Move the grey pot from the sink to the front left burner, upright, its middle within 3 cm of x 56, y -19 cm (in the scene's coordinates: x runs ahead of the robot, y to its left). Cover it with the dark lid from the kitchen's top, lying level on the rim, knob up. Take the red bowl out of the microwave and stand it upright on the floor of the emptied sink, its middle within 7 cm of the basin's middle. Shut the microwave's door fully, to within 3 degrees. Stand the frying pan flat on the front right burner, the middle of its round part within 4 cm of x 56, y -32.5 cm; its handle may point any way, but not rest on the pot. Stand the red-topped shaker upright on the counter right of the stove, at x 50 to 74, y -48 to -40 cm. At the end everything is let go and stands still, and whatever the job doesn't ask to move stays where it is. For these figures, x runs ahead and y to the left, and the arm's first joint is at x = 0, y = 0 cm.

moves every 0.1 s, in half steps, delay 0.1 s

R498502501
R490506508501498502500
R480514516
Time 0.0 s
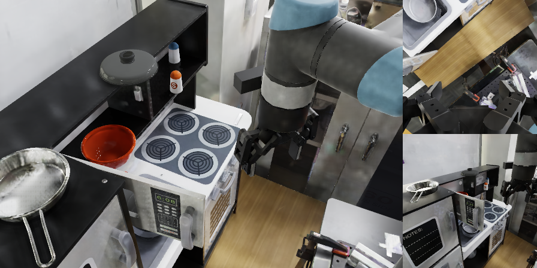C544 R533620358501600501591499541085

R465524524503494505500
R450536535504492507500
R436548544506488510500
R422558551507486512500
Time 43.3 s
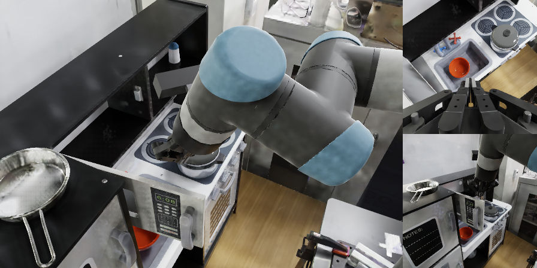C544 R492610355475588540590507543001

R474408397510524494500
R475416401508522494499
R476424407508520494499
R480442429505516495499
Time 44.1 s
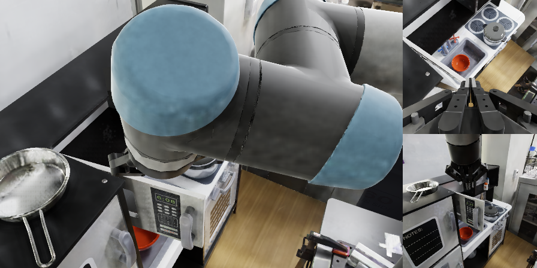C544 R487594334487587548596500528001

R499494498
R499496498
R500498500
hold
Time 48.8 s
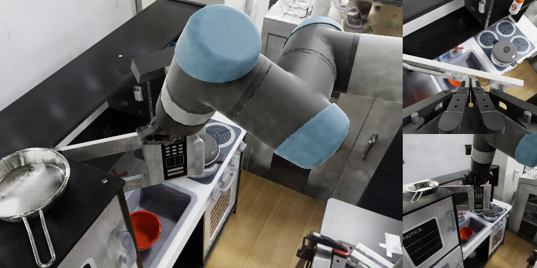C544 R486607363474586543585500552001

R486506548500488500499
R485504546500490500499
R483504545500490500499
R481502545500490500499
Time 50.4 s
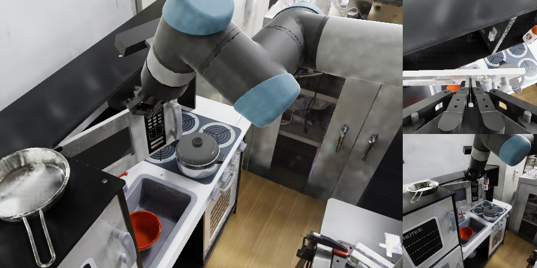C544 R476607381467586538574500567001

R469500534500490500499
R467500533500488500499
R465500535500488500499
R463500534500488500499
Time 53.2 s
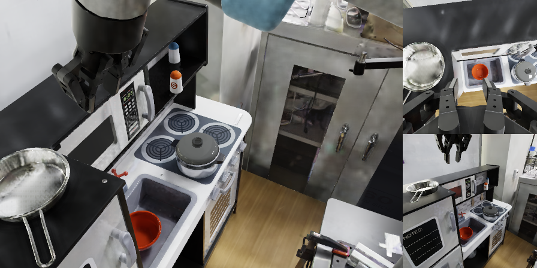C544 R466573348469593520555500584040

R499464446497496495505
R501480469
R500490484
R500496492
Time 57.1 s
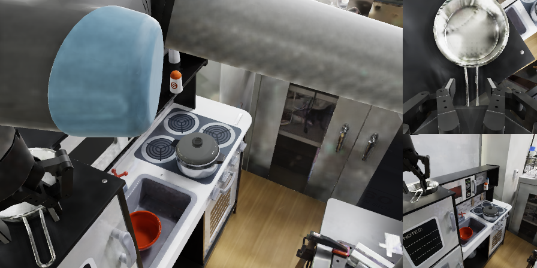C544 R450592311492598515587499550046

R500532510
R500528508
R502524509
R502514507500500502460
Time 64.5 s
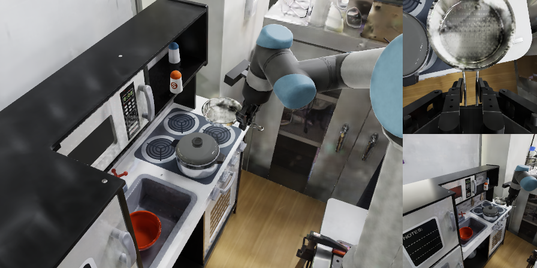C544 R533672441487598511561499579021

R509544513
R505524505
R504514501
R502508500
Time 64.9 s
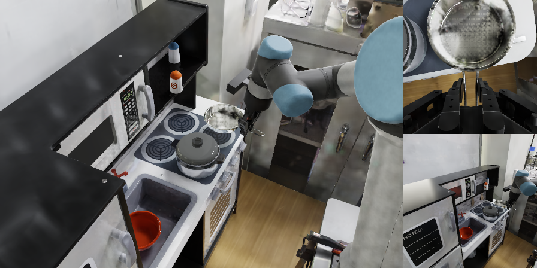C544 R535679444486599511559500581021

R502506500
hold
hold
hold
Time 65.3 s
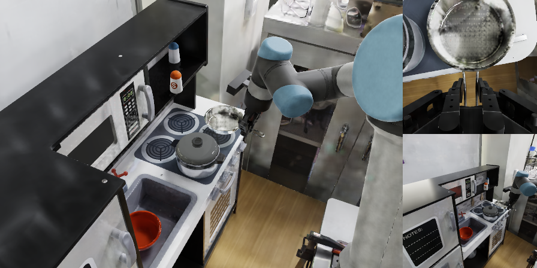C544 R535680444487599510559500581021

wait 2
R492506500
R484516500
R475524500501500502490
R469530499
R469528499
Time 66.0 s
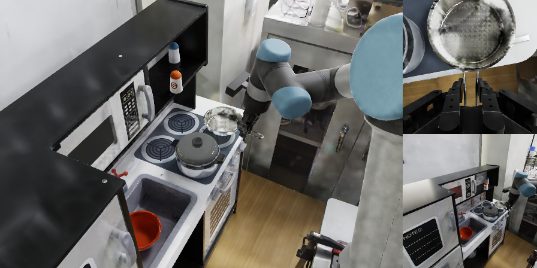C544 R534682444486599510559500580021

R474532498
R480536497
R484534498
R490530498
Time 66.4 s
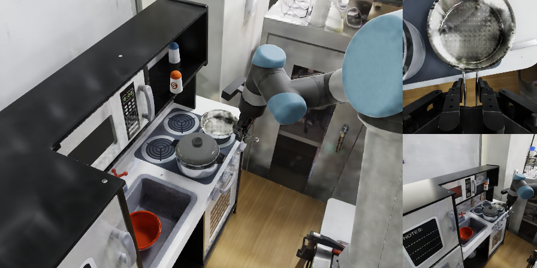C544 R531685444486598510559500580021

R492522498500498500521
R495514497500498500521
R495508497500498500521
R497504497500500500521
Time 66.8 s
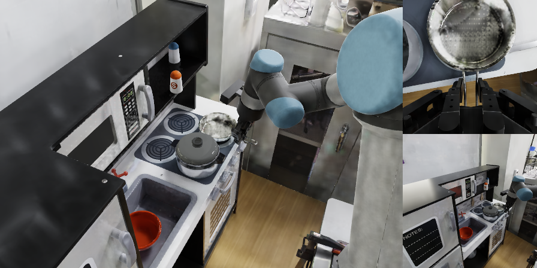C544 R531688444486598510559500581022

R497502497500500500521
R497502497500500500506
R497502497
R497502497
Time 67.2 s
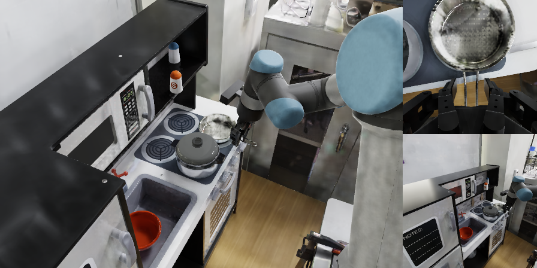C544 R530688444486598510559500581042

hold
hold
hold
hold
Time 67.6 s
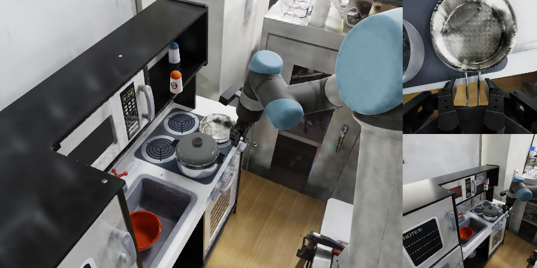C544 R530689444485598510559500581042

hold
R502464500504498507500
R502428499510496517500
R485386494518494527500
R471352491522492536500
R450334487527490542500
R432324483528490544500
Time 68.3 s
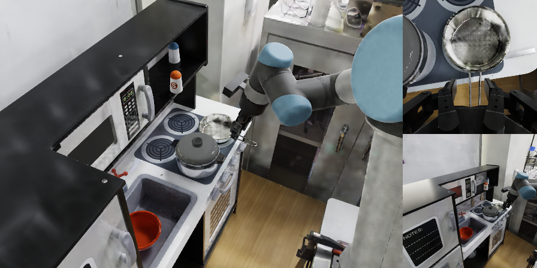C544 R528678443476596515557501582042

R444362486522492534500
R433364488522492534500
R423364487524492537500
R404358489525490539506
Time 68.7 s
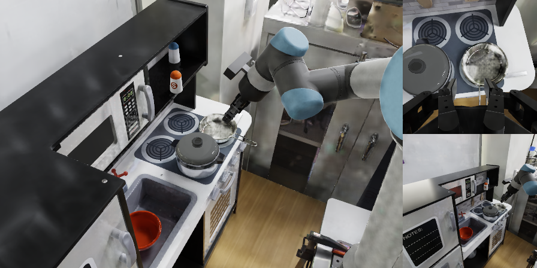C544 R521660441460589523554502584042

R389350491528490544506
R409382492522492534510
R402380496522490534510
R396378497524490537507
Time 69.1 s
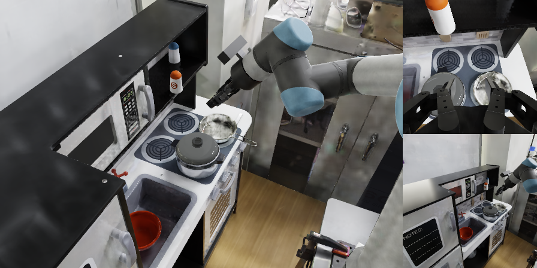C544 R509645440446579530550502586047

R393376498524490537507
R391376498524490537505
R418406498518494527500
R445436499512496517500
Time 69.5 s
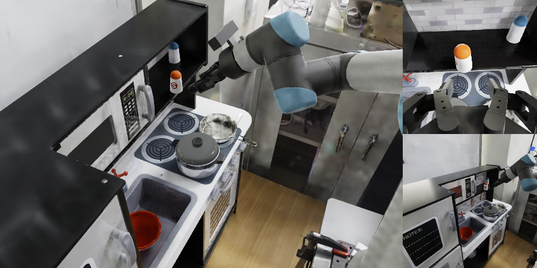C544 R497632440434567534547501588053

R469462501508498510500
R483478502505498505500
R491486502
R496490501
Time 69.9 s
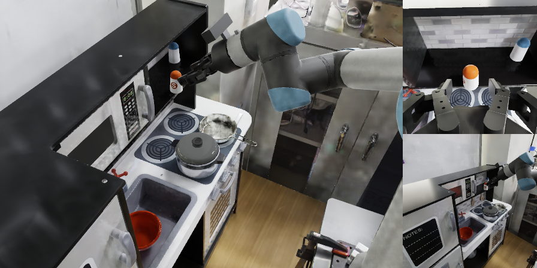C544 R492626440430562536546500589056

R498492501
R500496502
hold
hold
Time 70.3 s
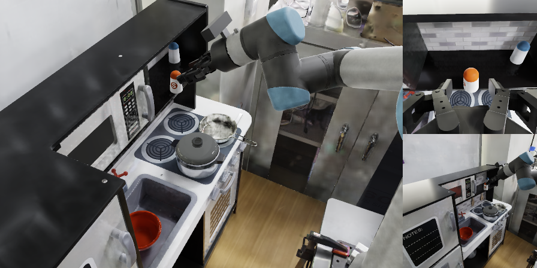C544 R491625440430561536545500589056

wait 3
R495510505
R487520509
R481526512
R474532514498502500500
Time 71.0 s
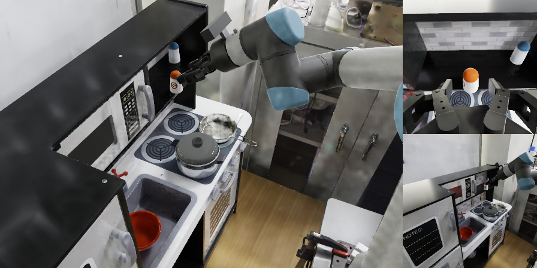C544 R491626440430561536545500589056

R469534515
R472530514
R471530516
R469528515
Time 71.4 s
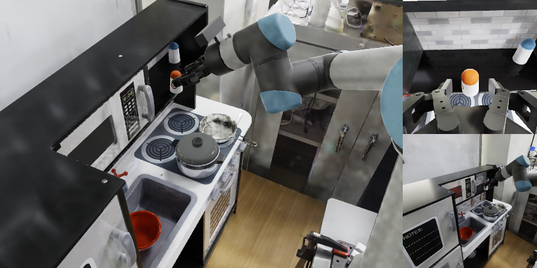C544 R488630442430562536546500589056

R471528516
R474524512
R477520511
R484514506500500500460
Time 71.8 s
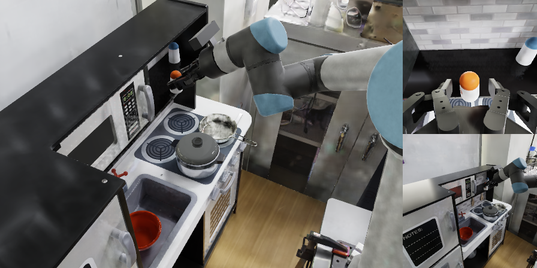C544 R485633444430562536546500589056

R489508503500500500460
R494504500500500500460
R496502501
R496500499500500500460
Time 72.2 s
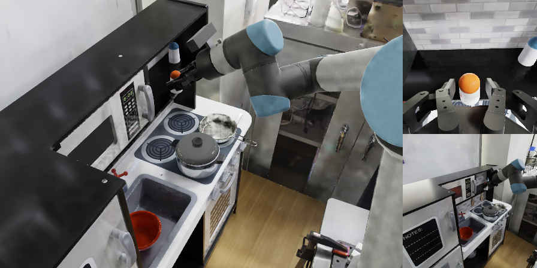C544 R483634445430562536546500589047

R498500500500500500467
R498500500500500500471
R498500500500500500471
R500500500500500500471
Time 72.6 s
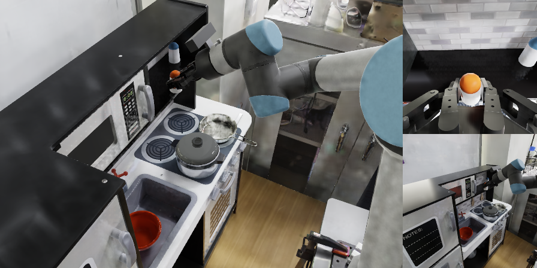C544 R483634445430562536546500589029

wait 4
R522478495
R541456492
R573434487
R601420484
R610418482
R612422482
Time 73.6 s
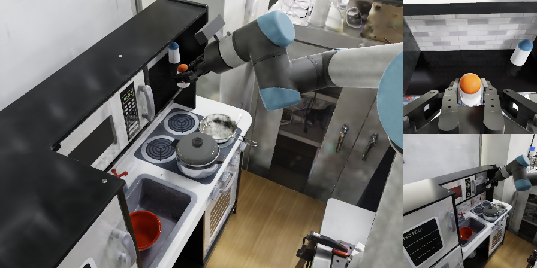C544 R490628444430562536546500589029

R584442486
R558462490
R533478492
R518488494
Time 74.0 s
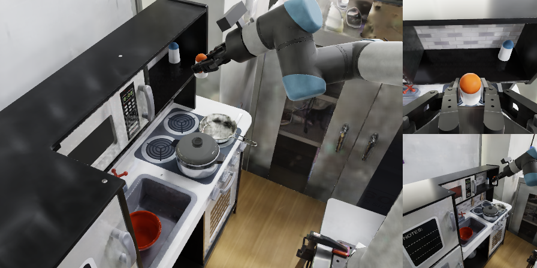C544 R500620442430562536546500589029

R509494496
R507498498
R504498499
hold
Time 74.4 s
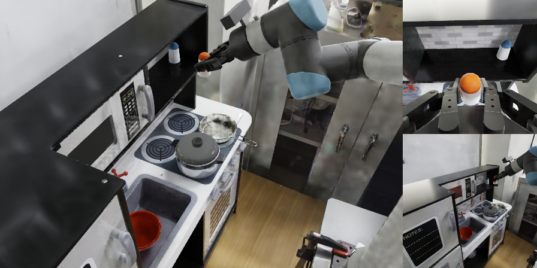C544 R502619442430562536546500589029

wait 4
R502514515
R509548556500504500490
R524602611500508500490
R544664665500514500490
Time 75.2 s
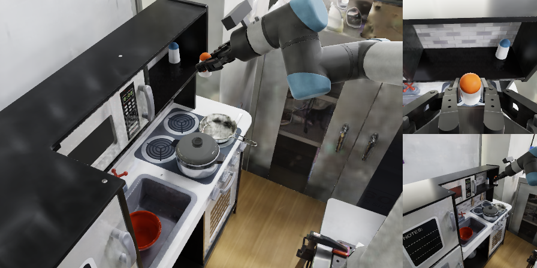C544 R503621444430562536546500589029

R540646646500512500490
R558688667500516500490
R573720671500518500490
R561682635500514500490
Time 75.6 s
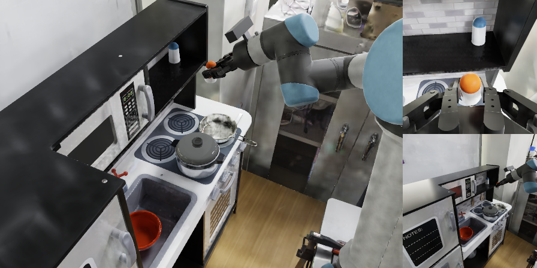C544 R508640462432562540551500586029

R573702629500516500490
R572694609500514500490
R563668588502512500490
R547624561502508500490
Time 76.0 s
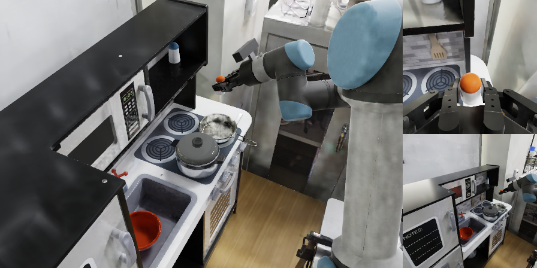C544 R516663478435562544557501582029

R530578536
R516542520
R508522510
R504510507
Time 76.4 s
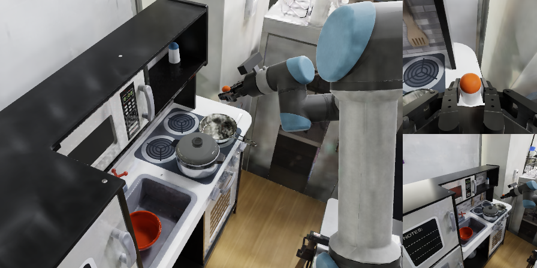C544 R520674483436562546559500581029

R501506504
R501504504
hold
hold
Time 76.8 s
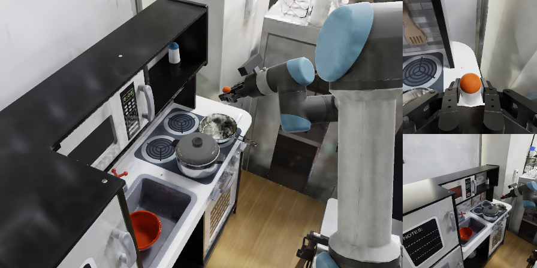C544 R521676484436561546559500581029

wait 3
R491506502
R482512506
R473520510
R466526512
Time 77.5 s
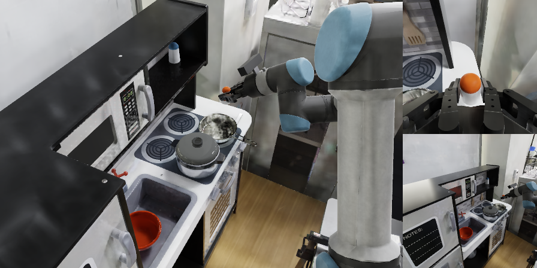C544 R520676484436561547559500581029

R462528513
R466526512
R469530509499500498490
R473536508
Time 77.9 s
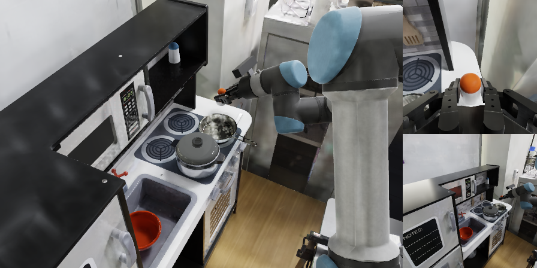C544 R517679486436561547559500581029

R478536505
R483534502
R487530501
R492522500500500500522
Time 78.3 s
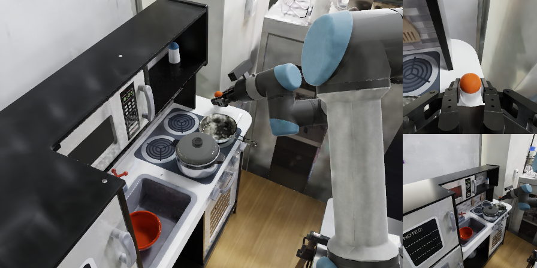C544 R514683487437562546559500581029

R494514499500500500522
R494508499500500500522
R495504497500500500522
R495502497500500500521
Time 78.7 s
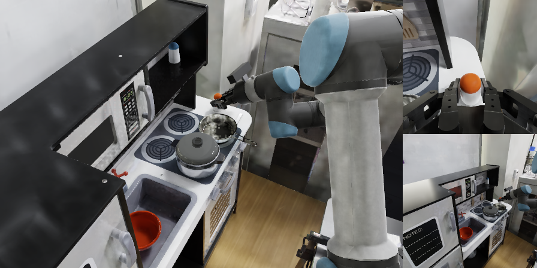C544 R514685487437562547559500581037

R495502497500500500507
R497502497
hold
hold
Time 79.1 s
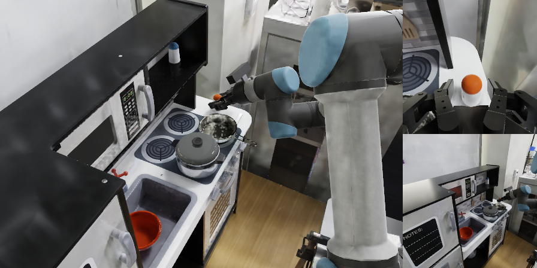C544 R514685487437562547559500581051

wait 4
R519472490
R538442481
R554406458494498490505
R564376440488496483505
R565358419482492471511
R552386432484492473511
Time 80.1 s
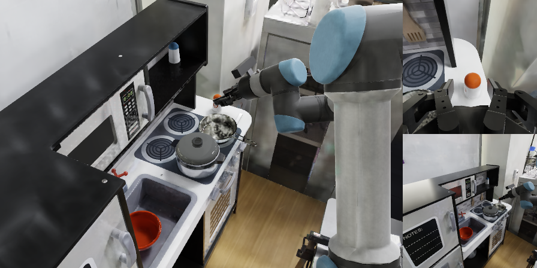C544 R518677483439565544559500581052

R550382422481492469509
R548378413478490464513
R553366404475490459509
R540390421480490466513
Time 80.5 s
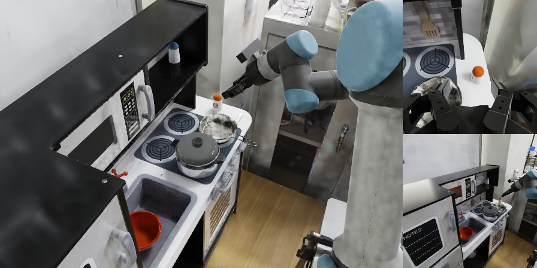C544 R524665475445575538556500583062

R542382416480490464513
R542376412479488462509
R547362402475488459513
R538386421480490466510
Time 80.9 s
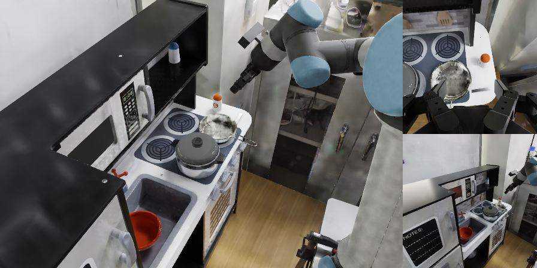C544 R529652465456586527553500585072

R540378415480490464506
R536388420481490467510
R536390422481490469507
R527414441487492476500
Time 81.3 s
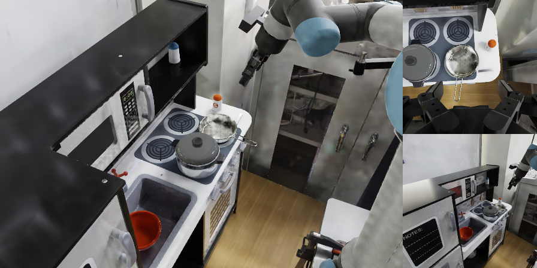C544 R534638454469594517549500587081

R518438459492494484500
R510460478496498491500
R505474489
R503482497
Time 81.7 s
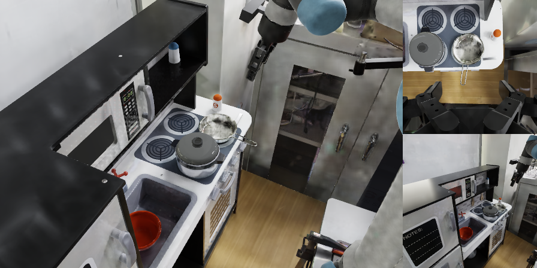C544 R537630447478597510546501589085

R500486498
R500488500
R500492500
R500496500
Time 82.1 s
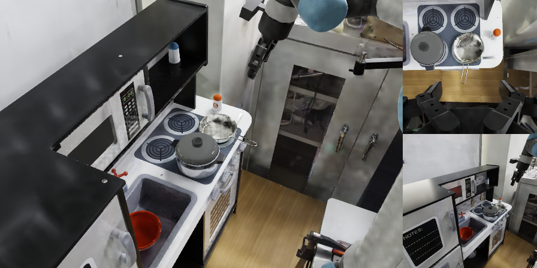C544 R537628447479597510546501589085

hold
hold
hold
hold
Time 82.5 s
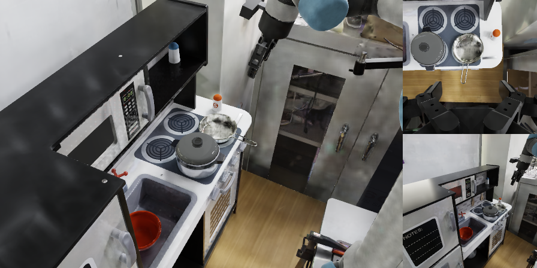C544 R537627447479597511546500589085

hold
hold
hold
hold
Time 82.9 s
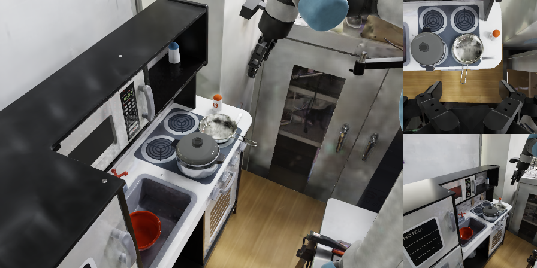C544 R537627447479597511546500589085

hold
hold
hold
hold
